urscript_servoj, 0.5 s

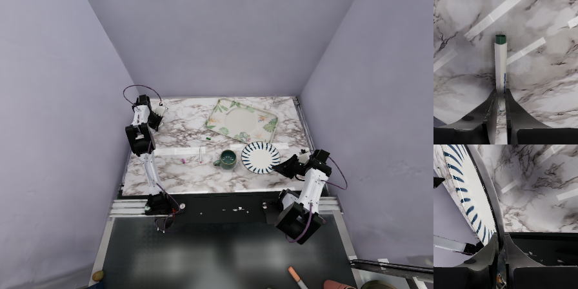R joints -37 49 36 -63 -46 15, 164 -267 138, 56 48 -68, -47 -50 -73, 7. L joints 11 142 123 -58 12 45, 495 425 16, 25 -14 -96, -54 -84 -2, 11. Camera -160 42 959, 49 -1 -87, -2 -100 0
servoj([-0.6449, 0.8567, 0.6361, -1.1077, -0.7981, 0.2550]) # right
rq_move(236) # right
servoj([0.1992, 2.4700, 2.1440, -1.0125, 0.2150, 0.7793]) # left
rq_move(222) # left

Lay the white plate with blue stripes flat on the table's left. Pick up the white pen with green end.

servoj([0.0089, 0.7326, 0.6493, -0.7779, -0.5230, 0.9906]) # right
rq_move(255) # right
servoj([0.2245, 2.3431, 2.0842, -1.0693, 0.2964, 0.7476]) # left
rq_move(255) # left
